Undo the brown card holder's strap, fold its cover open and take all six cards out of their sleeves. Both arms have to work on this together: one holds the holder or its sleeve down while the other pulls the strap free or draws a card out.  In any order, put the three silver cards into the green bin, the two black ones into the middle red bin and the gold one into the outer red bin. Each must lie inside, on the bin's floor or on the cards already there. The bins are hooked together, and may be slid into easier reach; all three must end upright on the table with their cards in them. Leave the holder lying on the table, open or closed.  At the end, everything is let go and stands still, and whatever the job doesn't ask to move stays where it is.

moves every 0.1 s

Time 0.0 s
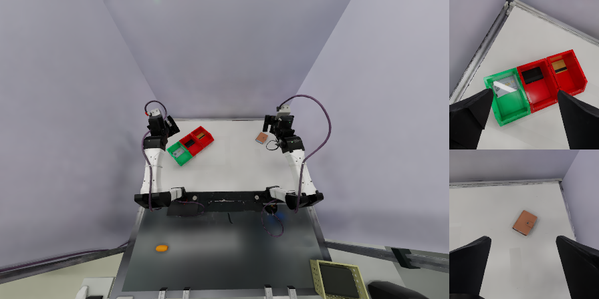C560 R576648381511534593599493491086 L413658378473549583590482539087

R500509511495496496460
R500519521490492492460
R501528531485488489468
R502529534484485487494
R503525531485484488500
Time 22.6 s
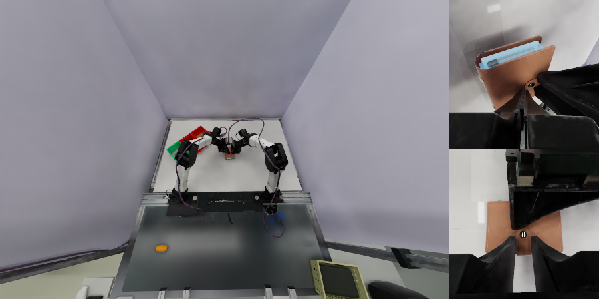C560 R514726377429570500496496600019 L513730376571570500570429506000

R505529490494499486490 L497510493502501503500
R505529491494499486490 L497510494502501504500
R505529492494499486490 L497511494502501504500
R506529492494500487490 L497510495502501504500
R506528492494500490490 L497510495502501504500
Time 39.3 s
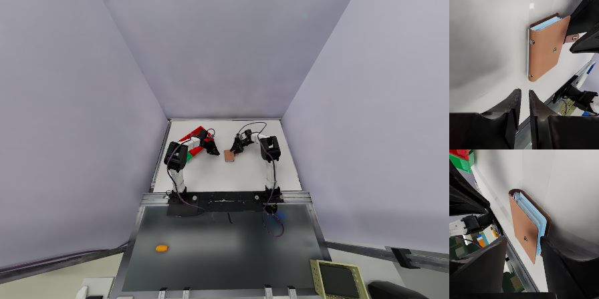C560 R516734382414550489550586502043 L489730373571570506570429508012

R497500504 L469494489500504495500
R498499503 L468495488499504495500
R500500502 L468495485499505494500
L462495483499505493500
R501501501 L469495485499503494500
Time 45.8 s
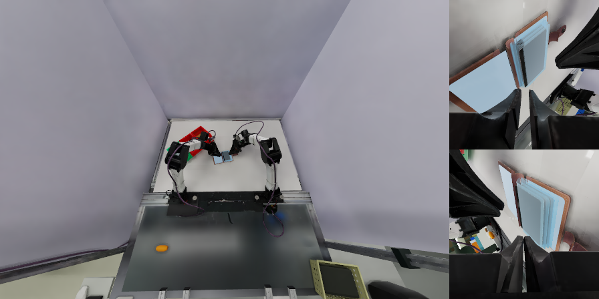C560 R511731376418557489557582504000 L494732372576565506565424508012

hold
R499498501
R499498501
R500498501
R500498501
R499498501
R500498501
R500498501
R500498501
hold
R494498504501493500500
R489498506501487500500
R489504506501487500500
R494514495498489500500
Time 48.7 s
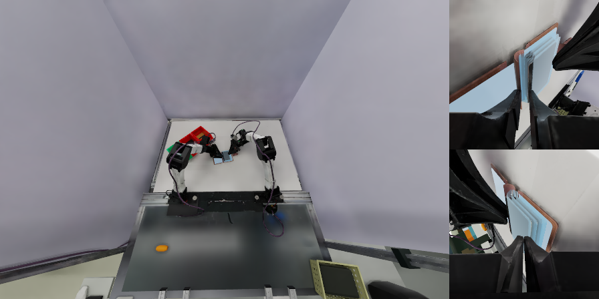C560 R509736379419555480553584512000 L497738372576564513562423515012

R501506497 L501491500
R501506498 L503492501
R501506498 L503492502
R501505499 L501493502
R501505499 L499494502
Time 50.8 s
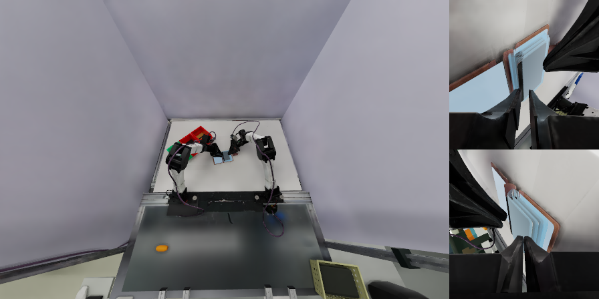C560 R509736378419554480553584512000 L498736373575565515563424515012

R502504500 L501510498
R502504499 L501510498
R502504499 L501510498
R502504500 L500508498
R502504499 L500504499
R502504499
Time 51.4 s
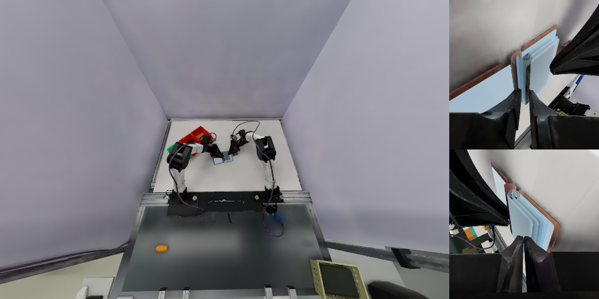C560 R509736378419554480553584512000 L498738372574566513564425516012

R502504500
R502504500
R502504500 L501499501
R502504500 L503499501
R502504500 L503499501
R502504500 L503499501
R502504500
R502504500
R502504499
R502504500
R502504500
R502504500
R502504500
R502504500 L500500501501501500495
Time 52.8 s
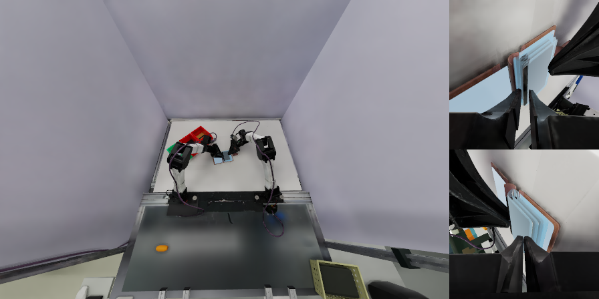C560 R509736378419554480553584512000 L499738372574566513564425516011

R502504500 L500500501500501500495
R502504499 L500500500500501500495
R502504500 L499500500500501500495
R502504499
R502504499
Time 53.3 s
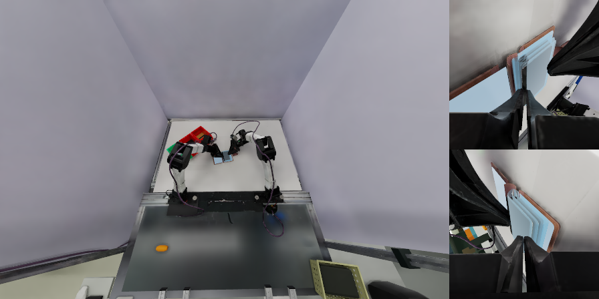C560 R509736378419554480553584512000 L499738372574566513564425516005

R502504500 L499500499500500500506
R502504500
R502504500
R502504499
R502504500
R502504499
R502504500
R502504499
R503496500 L500499499
R503489500 L500497499
R506481500499500500540 L499495499
R508475501499500502540 L499494499
R510473502500500502536 L499493499
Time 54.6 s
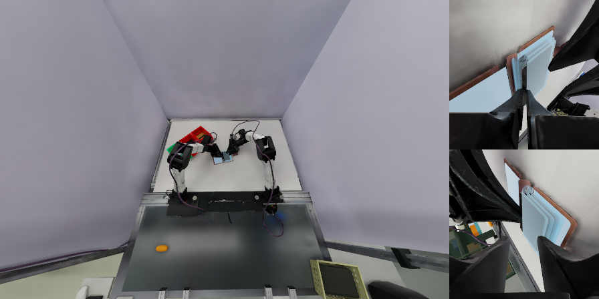C560 R508732377417550477549586511038 L499738372574566513564425515005

R516482505501501500508 L500493499
R516480505500501502505 L500493499
R515482507 L500493499
R515483510501503505500 L500494499500500496500
R514485512501503508500 L500494499501500493500
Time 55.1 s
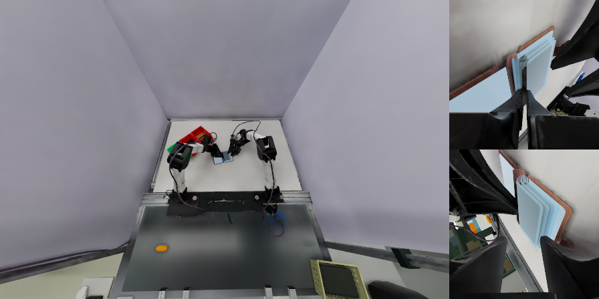C560 R511732376418552476551585511044 L499738372575565513564424515005

R512484512500503513500 L500494499502500490500
R508484509499503513500 L501494498503501486500
R503482507499502514500 L500494498503501483500
R499477506499502513500 L501494498503501481500
R499477507500502511500 L501494499503501480500
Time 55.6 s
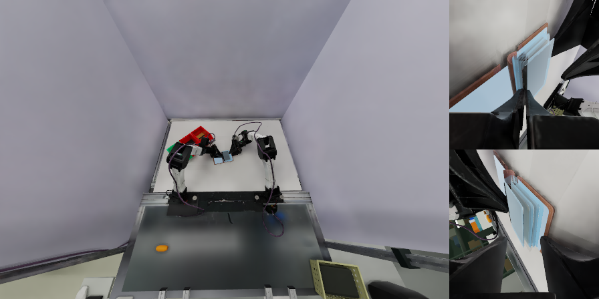C560 R513735377416549475548587510044 L499738372582554516553416513003

R499477507500502510500 L502495500502502484500
R500477508500502510500 L503495500501502488500
R500477508500503510500 L502494500501502493500
R500477508500503510500 L501495499501501495500
R500477507500503509500 L500497498500501496500
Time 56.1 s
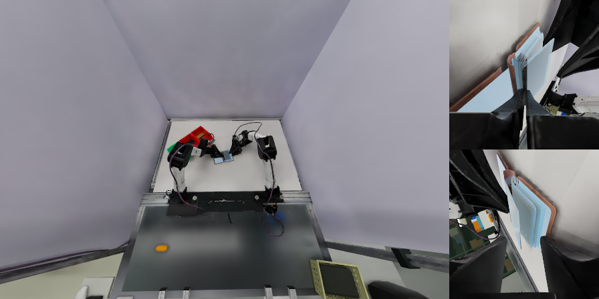C560 R514734377415546476546588509044 L500737372587546517545411510003

R499479507500502508500 L499498497499501496500
R498482505501501506500 L499498498499501497500
R496485503501500504500 L499499498
R497488503 L500501498
R498490503 L500502498
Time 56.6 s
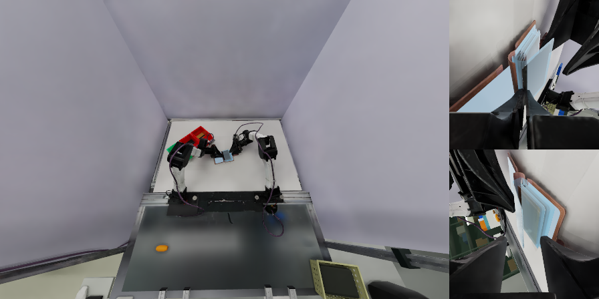C560 R513732378412541476540591507044 L500736372589544516542410510003

R498492503 L500502499
R499494501
R500495500
R500497499
R500498499
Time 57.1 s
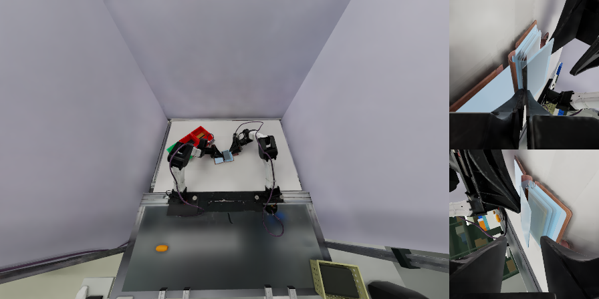C560 R513730379412541477540591509044 L500736372589544516542410511003

hold
hold
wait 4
R500502500
hold
hold
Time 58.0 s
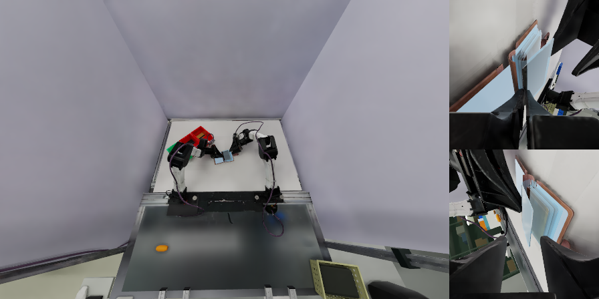C560 R513729379412541477540591508044 L500736372589544515543410511003

hold
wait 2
R495502497
R489502494
R489502494
R486503491
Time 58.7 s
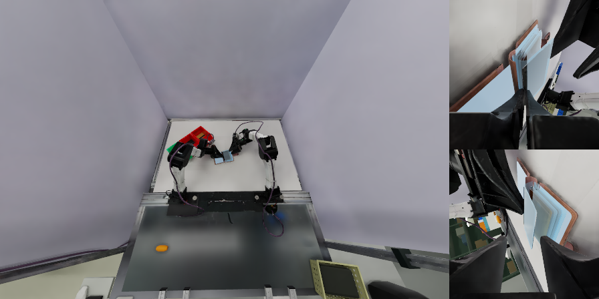C560 R512729378412541478540591508044 L500736372589544515543410511003

R486505492
R487507492
R491507494
R490506493
R487505492 L500498501
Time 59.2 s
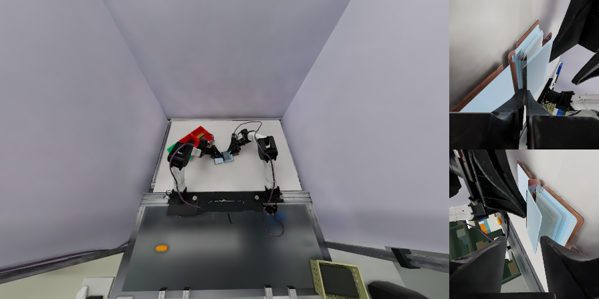C560 R510729378412542479542591507044 L499737372588544515543410512003

R485505491 L501498501
R483505491 L501498501
R484505490 L502498501
R485504489500497502500 L501498501
R486504488500497502500 L502498501
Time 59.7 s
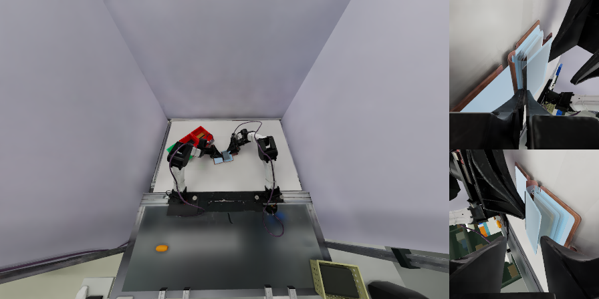C560 R509730379412543480543590507044 L498737372588545516543411513003

R487503488500497502500 L502498500
R487504488500496502500 L502498500
R487503488500496502500 L502498500
R487503488499496502500 L502498501
R487503488499496503500 L502498500
R487503488499496503500 L502498500
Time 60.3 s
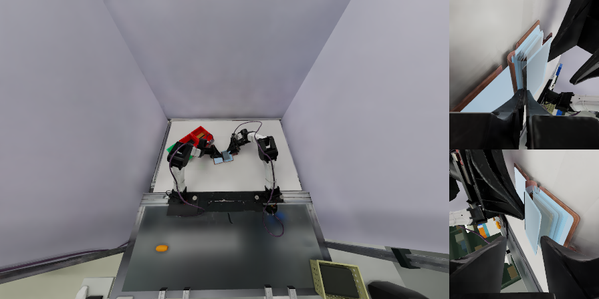C560 R509730379412544481543590507044 L498737372588545516543411513003

R492502489499496503500 L502498500
R495502490499496503500 L502498500
R497502490499496503500 L502498500
R500502491499496503500 L502498500
R502502492499496503500 L502498500
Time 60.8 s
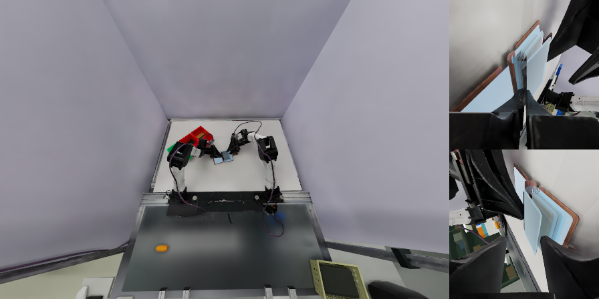C560 R509730379412544481543590509044 L498737372588545516543411513003

R505502493498497503500 L502498500
R504503493497497502500 L502498501
R504504494497498502500 L501498501
R503504495496498502500
R502504496496499502500
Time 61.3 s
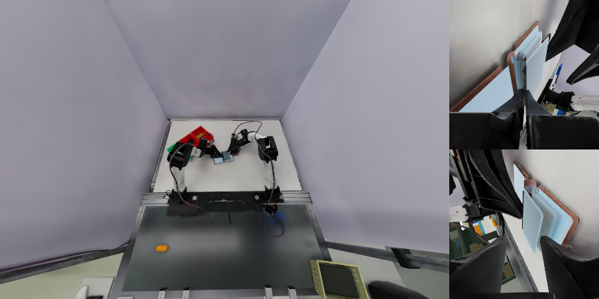C560 R509730378412544480543590511044 L499736372588544516543410512002

R502504496496499502500
R502504495496499502500
R502504495496499502500
R502504495495499502500
R502504496495499502500
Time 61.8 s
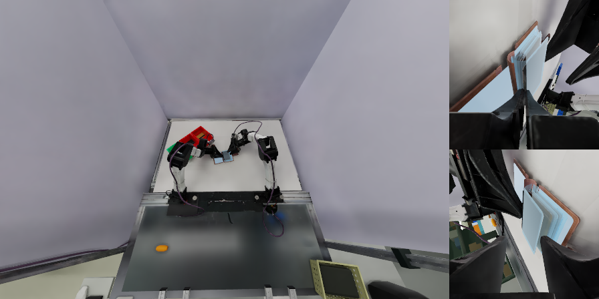C560 R510730378412544480542590512044 L499736372588544516542410511002

R501504496495499502500
R501504497496500502500
R500503498497500501500
R500502499
hold
